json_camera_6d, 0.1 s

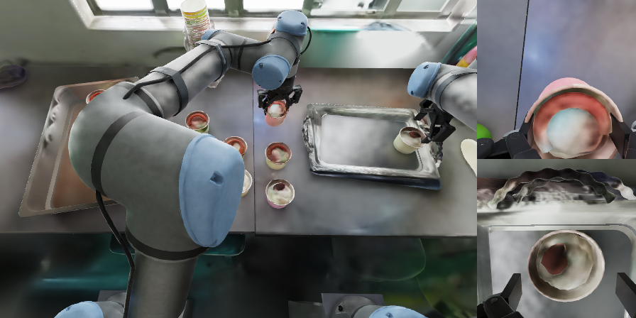R 598 -91 787, 1 49 87, -10 87 -49, 87. L 130 -167 831, 1 50 87, 99 -14 7, 69. Camera 748, -1 -49 -87
{"right": {"position": [0.598, -0.091, 0.787], "rotation": [0.995, 0.081, -0.058, -0.099, 0.868, -0.486], "gripper": 0.087}, "left": {"position": [0.130, -0.167, 0.831], "rotation": [-0.152, -0.856, 0.494, 0.988, -0.137, 0.067], "gripper": 0.069}}

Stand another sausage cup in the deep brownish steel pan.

{"right": {"position": [0.598, -0.091, 0.786], "rotation": [0.995, 0.082, -0.058, -0.099, 0.869, -0.485], "gripper": 0.088}, "left": {"position": [0.129, -0.168, 0.830], "rotation": [-0.153, -0.856, 0.494, 0.988, -0.139, 0.065], "gripper": 0.069}}
